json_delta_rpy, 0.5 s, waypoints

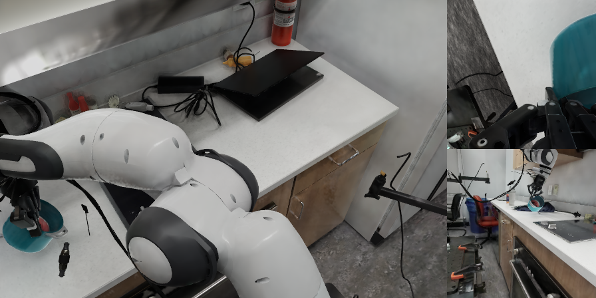R 603 280 328, -34 15 -93, 85 -36 -37, 5. Camera 5 185 1077, 55 -39 -74, -57 -82 0

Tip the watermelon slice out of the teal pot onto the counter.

{"arm": {"position": {"x": -20.1, "y": 75.5, "z": -14.2}, "rotation": {"roll": 18.8, "pitch": -0.4, "yaw": -4.8}, "grip": 0.01}}
